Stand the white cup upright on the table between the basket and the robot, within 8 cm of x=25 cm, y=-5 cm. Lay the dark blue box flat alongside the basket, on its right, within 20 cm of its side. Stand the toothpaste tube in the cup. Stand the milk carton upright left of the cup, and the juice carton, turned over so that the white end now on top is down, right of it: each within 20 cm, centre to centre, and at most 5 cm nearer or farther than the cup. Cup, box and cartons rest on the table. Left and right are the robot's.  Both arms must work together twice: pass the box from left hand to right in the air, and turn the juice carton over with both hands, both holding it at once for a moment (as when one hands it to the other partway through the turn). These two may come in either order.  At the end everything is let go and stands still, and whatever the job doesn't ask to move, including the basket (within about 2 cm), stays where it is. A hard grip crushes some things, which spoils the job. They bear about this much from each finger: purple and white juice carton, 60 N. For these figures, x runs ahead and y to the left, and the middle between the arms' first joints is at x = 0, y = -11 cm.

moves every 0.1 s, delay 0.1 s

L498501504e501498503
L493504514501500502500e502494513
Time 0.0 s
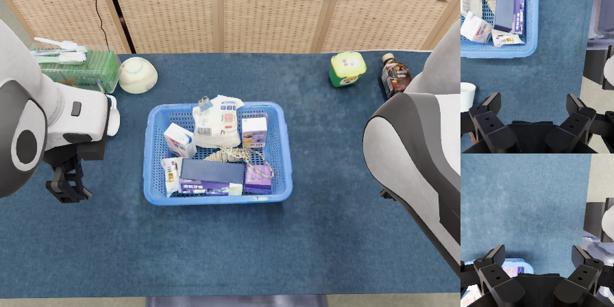C565 R565637303502600497502497400085e567550187 L438636303501600500503500400085e443550186

L484508529503500504500e504488528
L473516547504500507500e506483547
L463524562505501509500e507479567
L457534574505503511500e505478585
L454544583505505511500e500481599
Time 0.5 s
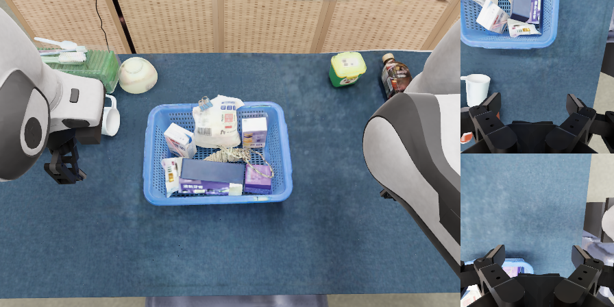C565 R565637303502600497502497400085e567550187 L431639315495600507504507400085e443547196

L454554587505507510500e493488609
L455563587505508508500e485498614
L458570584505509506500e478508613
L463574578506510503500e471518608
L468575570506510501500e468525598
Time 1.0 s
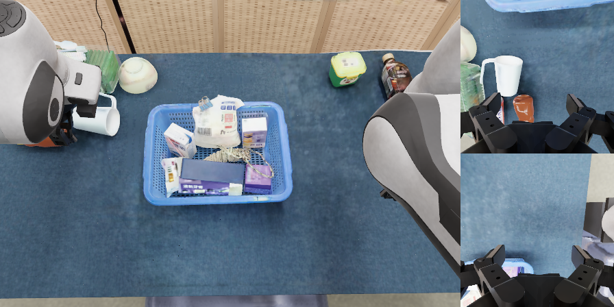C565 R565637303502600497502497400085e567550187 L415657344485597517495516401085e440543229

L473571560507509500500e466530585
L479563550506508499500e467532570
L486551539506507498500e471529554
L492535528505505499500e479522537
L496519519503504499500e487514521
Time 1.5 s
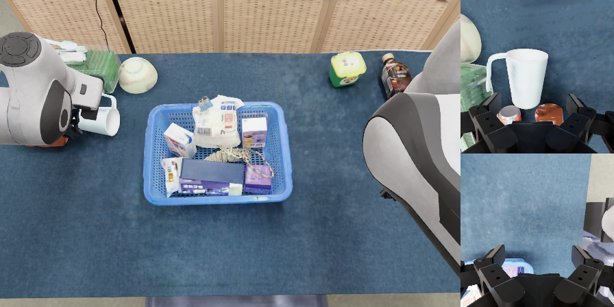C565 R565637303502600497502497400085e567550187 L407681361488596525487523404085e430552256

L498508512502502500500
L500501508
L500500505
L500501503
L500501503
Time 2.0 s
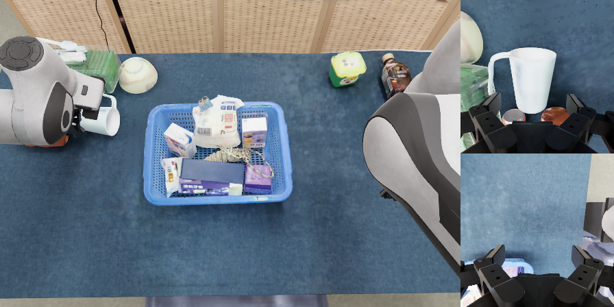C565 R565637303502600497502497400085e567550187 L406684365488596526486525404085e428555260

L500502502
L500502501
L499502501
hold
hold
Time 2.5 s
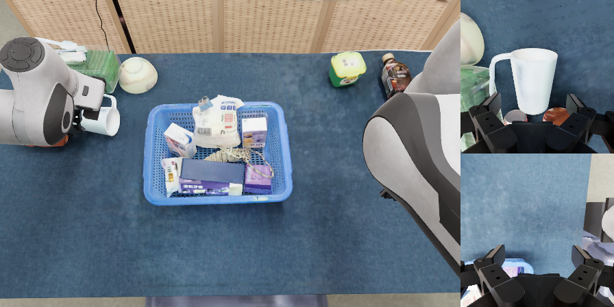C565 R565637303502600497502497400085e567550187 L406685365488595527485525405085e428555261

hold
hold
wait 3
L500506504496500501500
L500512509492500501500
L498526511492500501500
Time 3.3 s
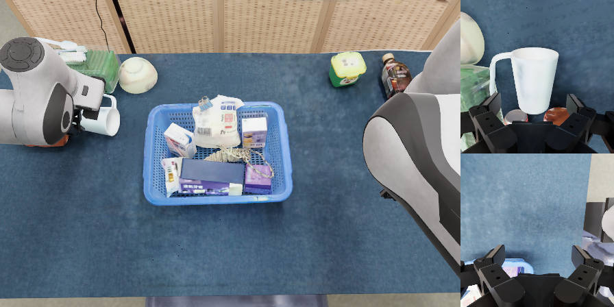C565 R565637303502600497502497400085e567550187 L406685366488596527484525404085e427556262

L498536512494500501500
L497545511496499501500
L495548511497499501500
L496536510
L497523509
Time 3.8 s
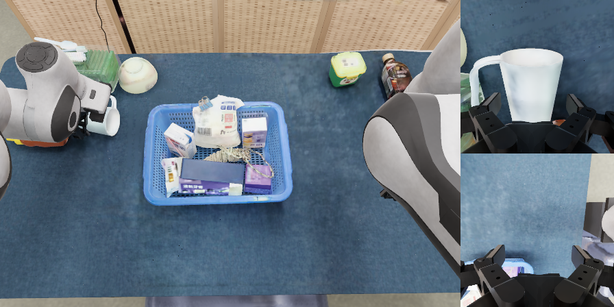C565 R565637303502600497502497400085e567550187 L405698368489597521483519403085e424562270

L498511507
L498503506
L498500504
L499500503
L499500502500499501460
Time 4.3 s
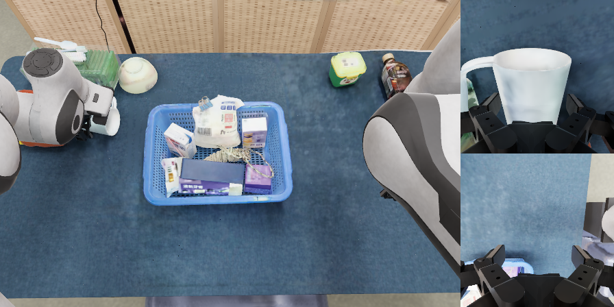C565 R565637303502600497502497400085e567550187 L404703370489597521483519403085e423566274

L500501501500499501460
L500501501500499501460
L500501501500499501460
L500486499500499501460
L501470497500499501460
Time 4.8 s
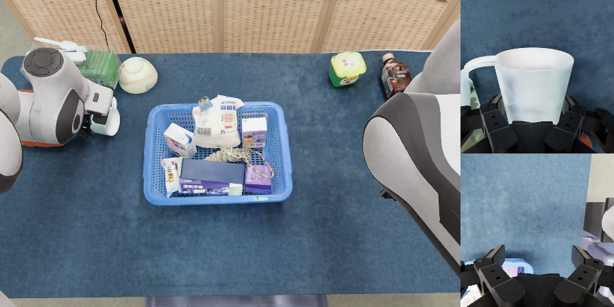C565 R565637303502600497502497400085e567550187 L404703371488597521483519403069e423566274

L503455487500499501460
L505443475
L510438457
L514438442497499499490
L511455447496500499490
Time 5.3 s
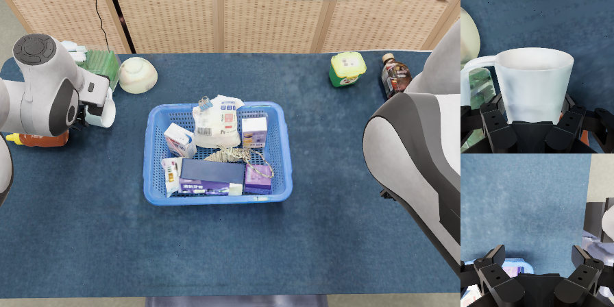C565 R565637303502600497502497400085e567550187 L405689370486596524484522404069e426559267

L511457442496501499490
L511457440496501499490
L513452436497501499490
L513447432497501500490
L510458444
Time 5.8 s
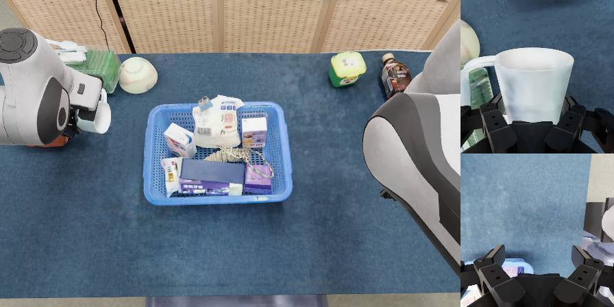C565 R565637303502600497502497400085e567550187 L409672354488597523486521403069e433548248

L507473457
L504487470
L503497478497502499490
L502500483497502499490
L502499485497502499490
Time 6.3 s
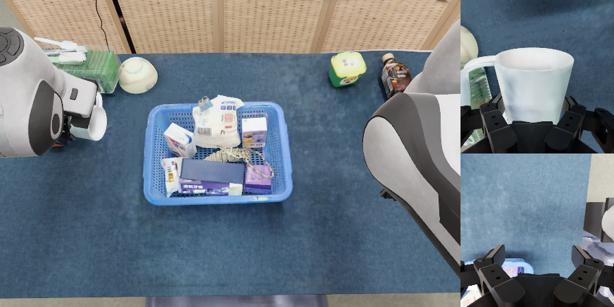C565 R565637303502600497502497400085e567550187 L410666347487596523485521403069e438544237

L501497488
L501496492
L500496495
L500498498
hold
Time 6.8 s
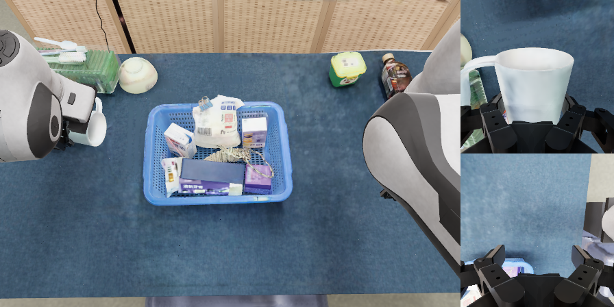C565 R565637303502600497502497400085e567550187 L411665343488597521484519403069e439544235

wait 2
L500501502
L500501502
L500501502
L500501502
L500501502
L500501502
L500501502
L505504488499500495490
L509508475498500490490
L513510463497501487490
L514509454497501486490
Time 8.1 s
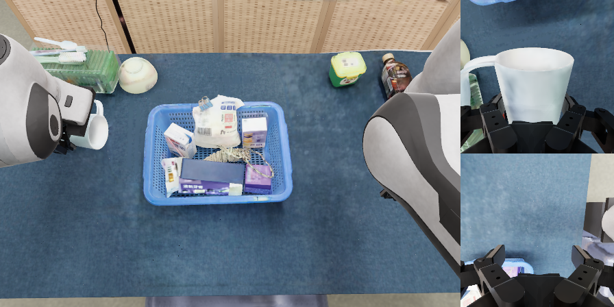C565 R565637303502600497502497400085e567550187 L412667340494598519486518403069e440543233

L516506451497501486490
L517503450498501486490
L518503450498502486490
L519503451498502486490
L519504451498502485490
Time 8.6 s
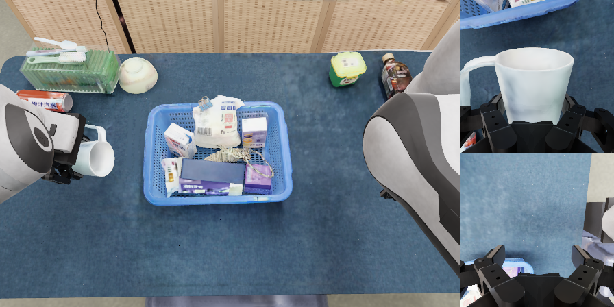C565 R565637303502600497502497400085e567550187 L417672324514598514489516402069e441543226

L519504452498502485490
L519504452498501485490
L519504452498501485490
L520504453499501485490
L520505453499501484490
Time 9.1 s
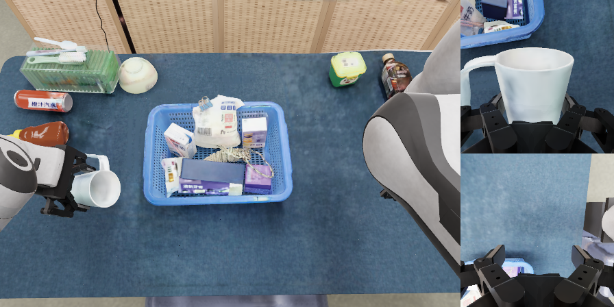C565 R565637303502600497502497400085e567550187 L423676307533594509491513401069e441542219

L520505454499501484490
L519505454498501484490
L520505455498501484490
L521506456498501484490
L525507459498500483490
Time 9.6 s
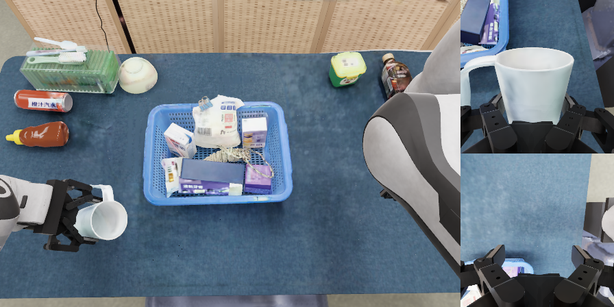C565 R565637303502600497502497400085e567550187 L430679291552585504491510401069e440542214

L529508462498500482490
L535508469497500481490
L539510475497500481490
L542512483496501482490
L544513489495501482490
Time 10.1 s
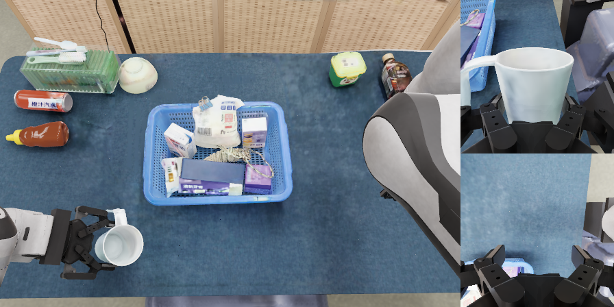C565 R565637303502600497502497400085e567550187 L442681279571570503494510401069e438543216

L545514494495502483490
L545514496495502484490
L544514498495502484490
L543514500494503484490
L543515501494503484490
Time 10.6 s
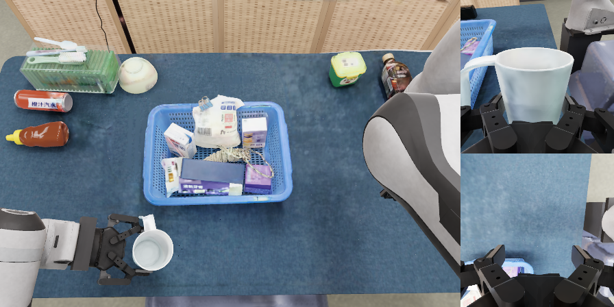C565 R565637303502600497502497400085e567550187 L460684277585553501496507400069e434544231

L543516501494503484490
L544517501494503485490
L544518500494504485490
L530515500496503489490
L527516500496503491490
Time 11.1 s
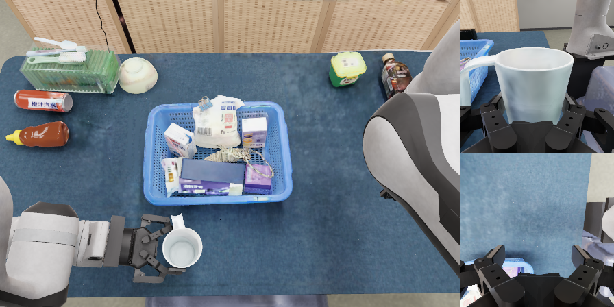C565 R565637303502600497502497400085e567550187 L478688278594533497495503400069e433550253

L524516501497502492490
L524515500497502492490
L519513499497502494490
L515515499497502496490
L512515499498502498490
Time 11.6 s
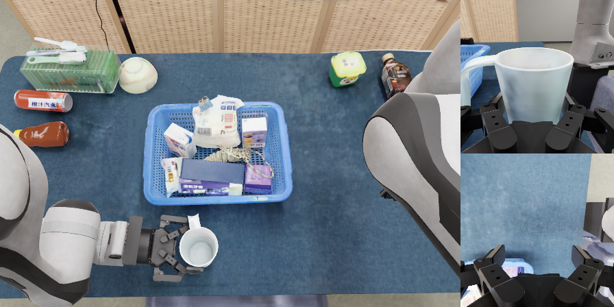C565 R565637303502600497502497400085e567550187 L486691278597526496495502400069e433556264

L510514499
L509513498
L509513498
L508513498
L508513498
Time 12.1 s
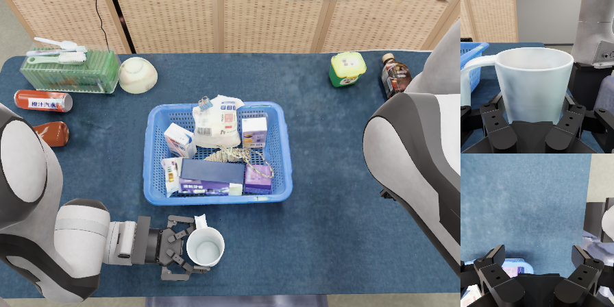C565 R565637303502600497502497400085e567550187 L489694279597524495495502400069e433560270

L507512497
L505511497
L503509496
L501508496
L501507496
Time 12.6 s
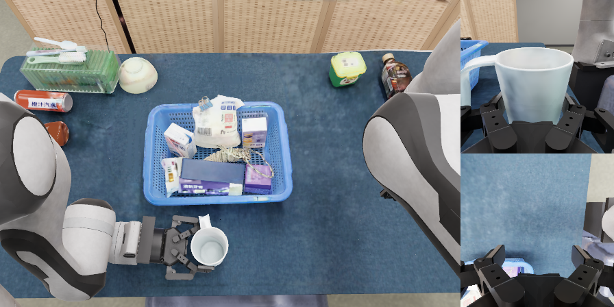C565 R565637303502600497502497400085e567550187 L491696280597523495495502400069e434562272

L501506496
L501506496
L500506496
L499505497
L498504499
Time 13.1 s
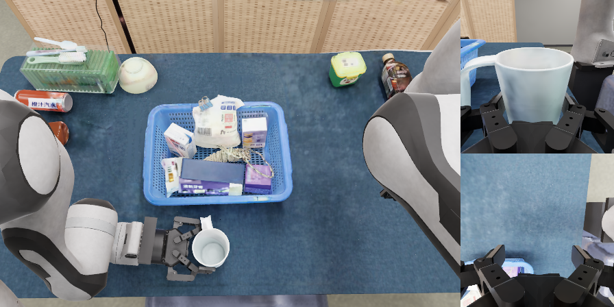C565 R565637303502600497502497400085e567550187 L492697279597523494494501400069e434562273

L497503500
L498501500
L498500500
hold
L498500500500500500516
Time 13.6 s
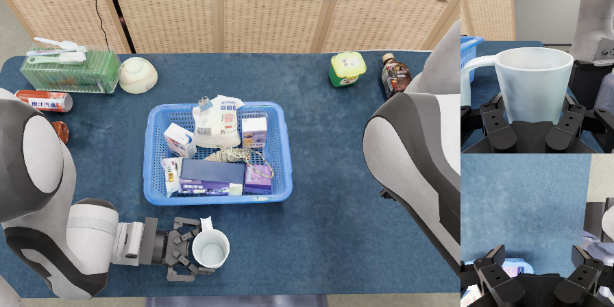C565 R565637303502600497502497400085e567550187 L491697279597524494493501400069e435563273

L498500500500500500516
L498500500500500500516
L498499500500500500510
L485496498
L472492496
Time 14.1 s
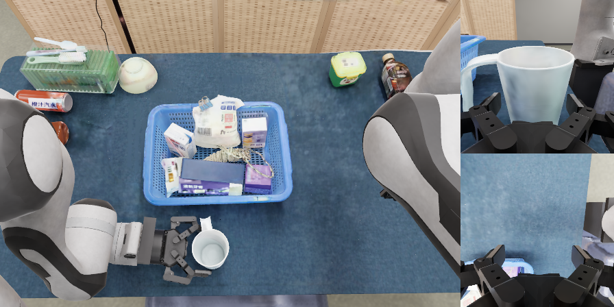C565 R565637303502600497502497400085e567550187 L490698279597524494494500400085e434563273

L457476495
L448460495
L451438495500498497500
L459422494499498497500
L470416503500500502500
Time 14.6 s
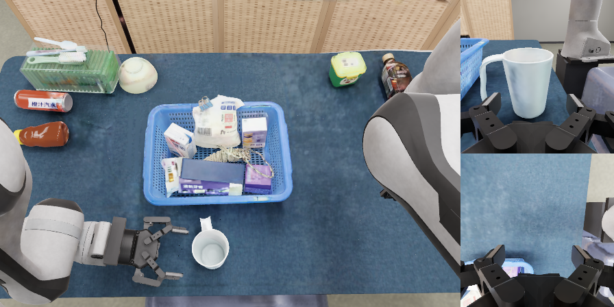C565 R565637303502600497502497400085e567550187 L472689277597525492492501400085e430556262

L479416513502502506500
L491434525503504511494
L500452531504506513494
L506471534503507514493
L509487537503509516500
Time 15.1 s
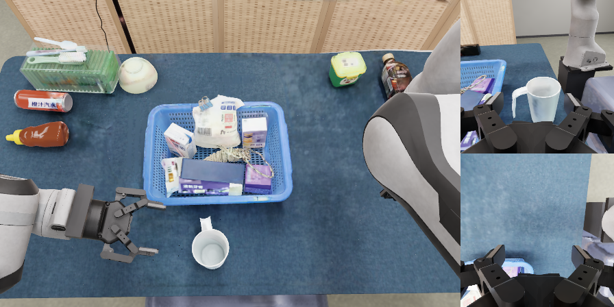C565 R565637303502600497502497400085e567550187 L466668287594534491489505401078e433545237

L509496540502509517495
L509499542502509517500
L507499544502508517495
L506499544502508516500
L505500545502508516495
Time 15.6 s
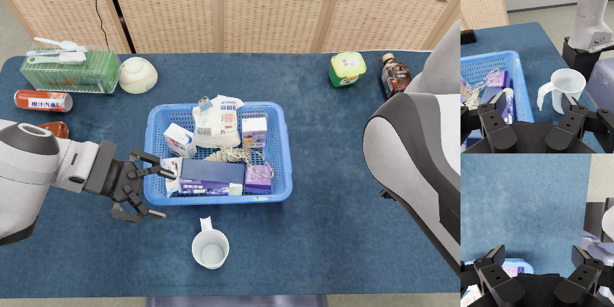C565 R565637303502600497502497400085e567550187 L469665303584553485478508403071e437544234

L504502546501508516500
L503504547501508517495
L503506547501508517500
L501509548502508517500
L498511548502508517500
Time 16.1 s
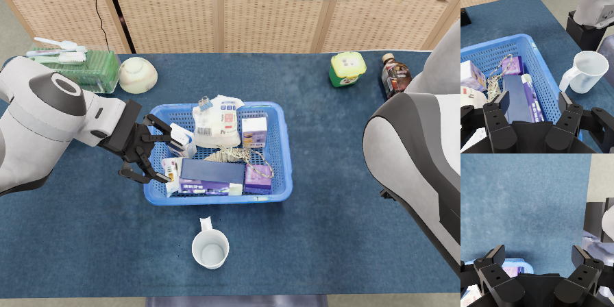C565 R565637303502600497502497400085e567550187 L470664321570569481467508406064e440545240

L494515548502508517500
L491518548502507517500
L493516534500505512500
L492517531500504511500
L491517527500504511500
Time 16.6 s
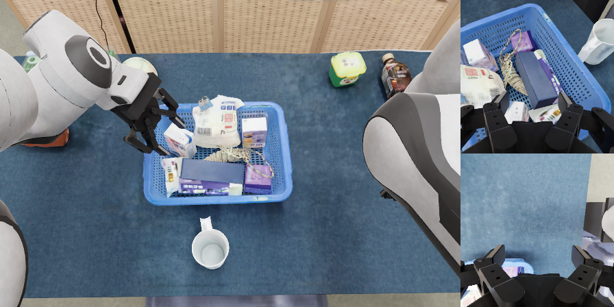C565 R565637303502600497502497400085e567550187 L468668336554582479457506410064e441548250

L490516527501504511500
L494512520500502508500
L495511517500502507500
L495510515500501506500
L494509514500501506500
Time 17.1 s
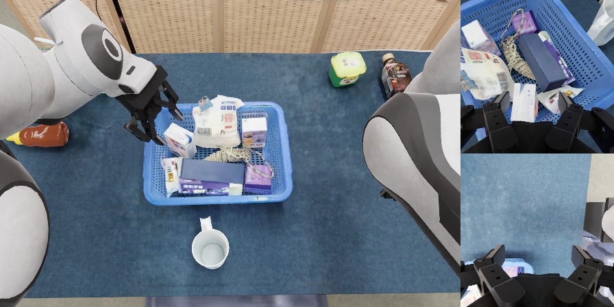C565 R565637303502600497502497400085e567550187 L466672344545587479452503412064e441551257

L495508513499501506500
L495508511499501506500
L496508511499501506500
L496508511500500505500
L496508510500500505500
